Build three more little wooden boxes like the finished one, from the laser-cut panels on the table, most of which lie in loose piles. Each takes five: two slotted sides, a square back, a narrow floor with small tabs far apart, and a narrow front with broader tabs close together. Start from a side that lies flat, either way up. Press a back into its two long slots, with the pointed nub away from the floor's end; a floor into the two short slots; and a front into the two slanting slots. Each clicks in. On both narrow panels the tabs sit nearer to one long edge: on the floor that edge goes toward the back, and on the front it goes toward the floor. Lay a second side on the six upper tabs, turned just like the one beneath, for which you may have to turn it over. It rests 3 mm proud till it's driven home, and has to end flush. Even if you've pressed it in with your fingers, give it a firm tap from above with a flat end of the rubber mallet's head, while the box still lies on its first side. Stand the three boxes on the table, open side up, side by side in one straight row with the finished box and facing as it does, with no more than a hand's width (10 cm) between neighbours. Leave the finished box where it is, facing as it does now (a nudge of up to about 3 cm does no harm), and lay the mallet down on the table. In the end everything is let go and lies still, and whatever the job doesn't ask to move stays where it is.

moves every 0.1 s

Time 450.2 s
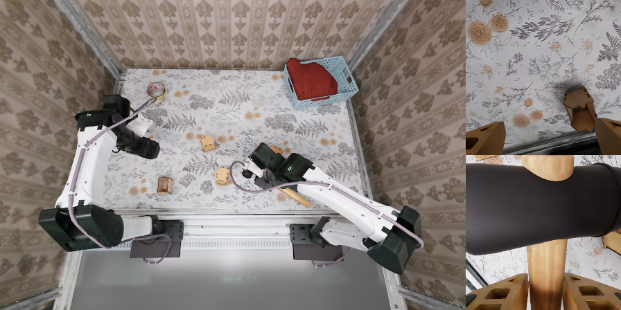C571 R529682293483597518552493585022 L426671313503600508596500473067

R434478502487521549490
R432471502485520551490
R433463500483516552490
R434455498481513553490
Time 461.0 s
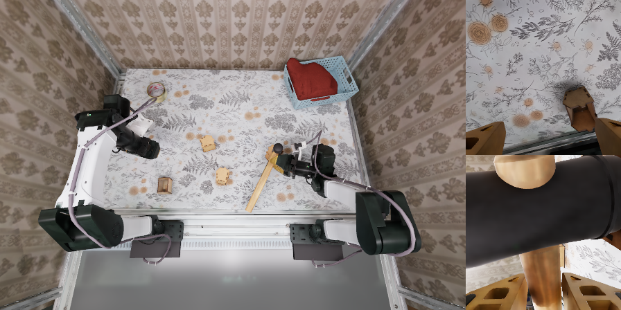C571 R541689309410529531528596491023 L426671313503600508596500473067

R500500500500500500490
R500500500500500500479
R500506501497500500480
R500503501498500500480
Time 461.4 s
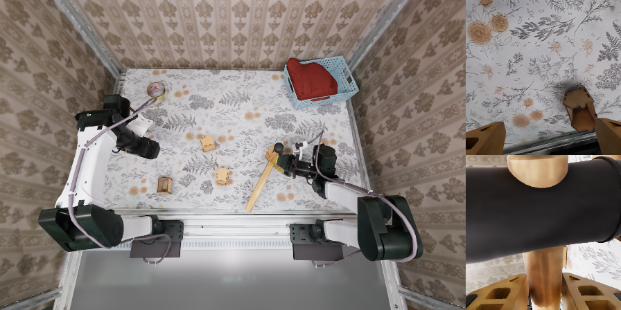C571 R541687309410529532528596493022 L426671313503600508596500473067

R500503501
R500503501
R500496501
R500490501
R492475501499497500490
R485459503501494500490
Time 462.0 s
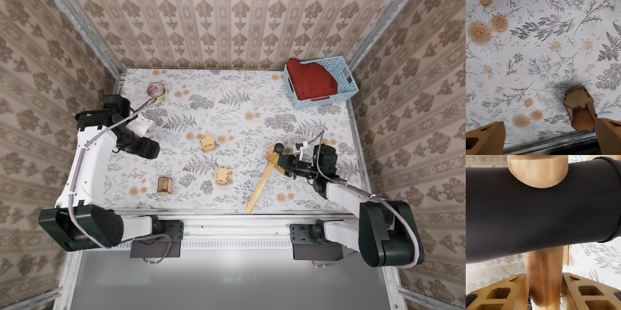C571 R541684309410530531528596491022 L426671313503600508596500473067

R465450497506486501490
R447451487508479501490
R436463473507474502490
R435470468507473502490
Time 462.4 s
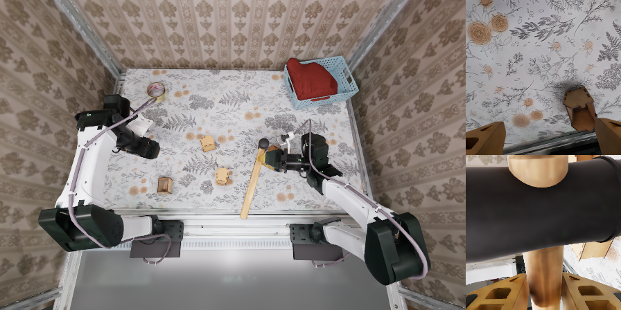C571 R527671305405526515527596506022 L426671313503600508596500473067

R438476465508474503490
R440481464508475504490
R448486466507479504490
R454486469508481505490
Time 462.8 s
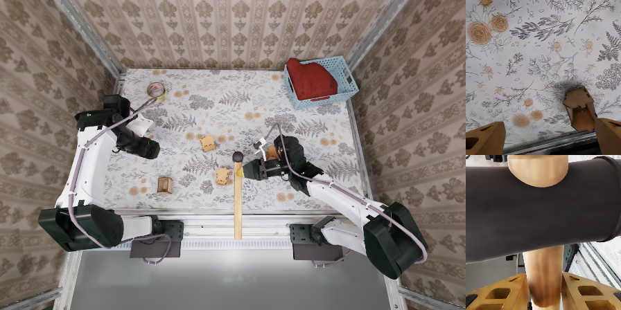C571 R506666289404523485520596519022 L426671313503600508596500473067

R463485477508486506490
R469485482508489506490
R480487491507494505490
R487489499505497504490
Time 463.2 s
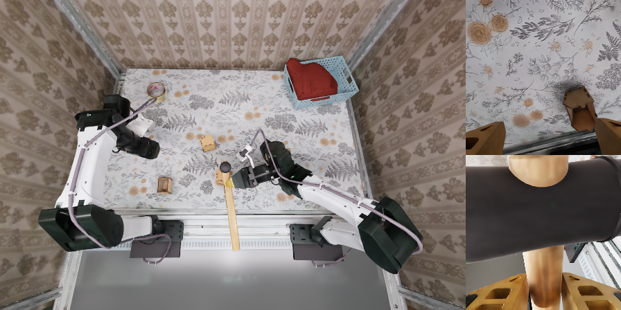C571 R499665282406522474515596524022 L426671313503600508596500473067

R491490505505499504490
R492490506504500503490
R492491506504500503490
R492491506504500503490
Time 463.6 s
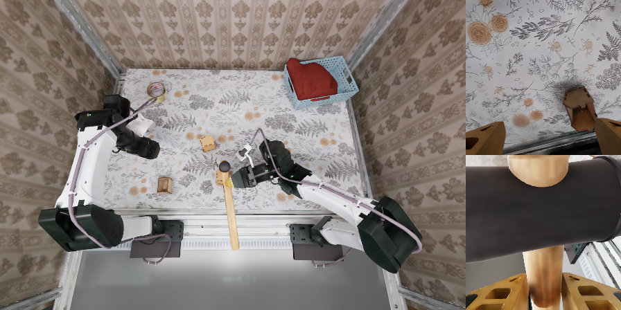C571 R498665282406521474515596525021 L426671313503600508596500473067

R493493504503500503490
R496496502
R498498501
hold
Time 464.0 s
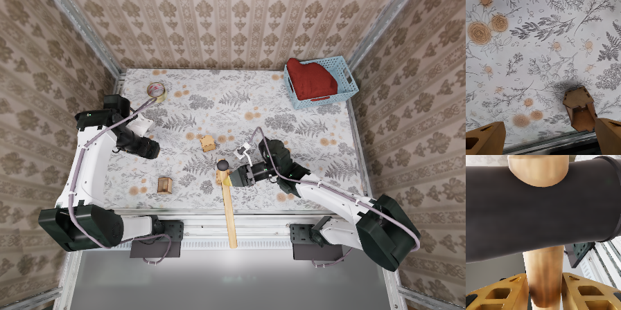C571 R497663283405519474512595528021 L426671313503600508596500473067

hold
hold
hold
R498560500481494490490
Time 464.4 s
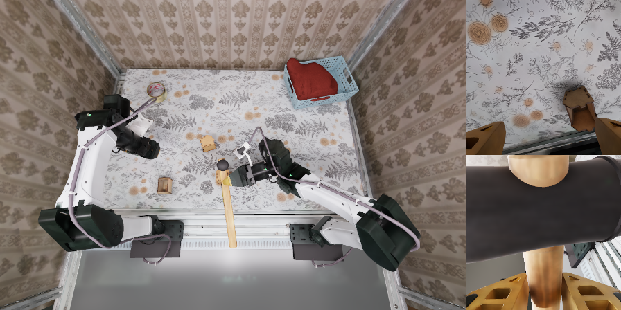C571 R497663283405519474512595528021 L426671313503600508596500473067

R497620499462486482490
R501592495469487486490
R510526487486491497490
R500500500500500500478
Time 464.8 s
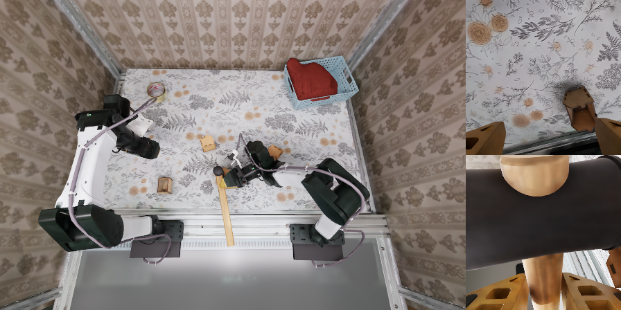C571 R493687284411522460519598509022 L426671313503600508596500473067

R500500500500500500480
R500506498499499499480
R502504498498499499480
R503502497
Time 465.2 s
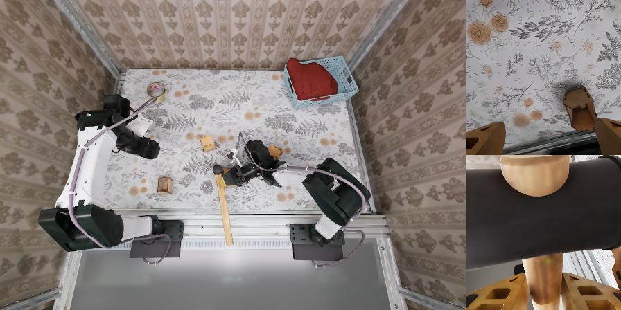C571 R492687285411522461519598511021 L426671313503600508596500473067

R503503497
R504504496
R503504496
R503497497
R503491497
R503474497496499498490
R503457497496499497490
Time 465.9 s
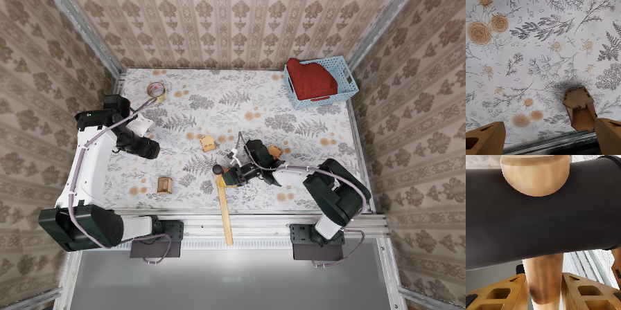C571 R492686285411523460522597508021 L426671313503600508596500473067

R504435498498500497490
R505422499501501497490
R507449505512506489490
R509483511521510480490
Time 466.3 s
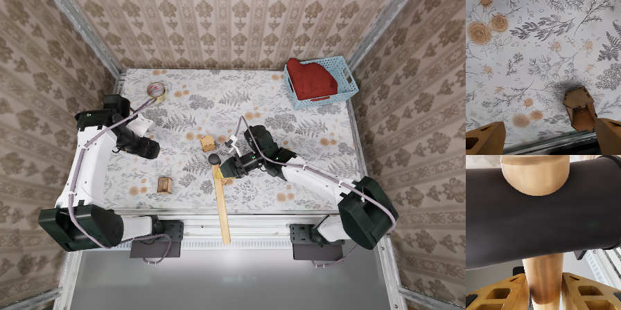C571 R490663288410526465521596517021 L426671313503600508596500473067

R519520512526510471490
R528541510528508464490
R540544506530502461490
R547538504532497460490
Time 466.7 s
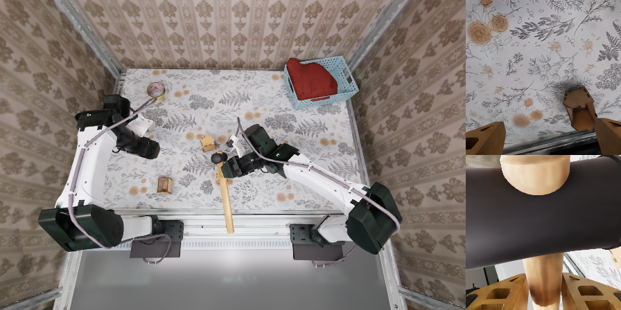C571 R495673293422560482551577538021 L426671313503600508596500473067

R554528502532490460490
R560522500531486460490
R566515498528481460490
R571511496525478459490
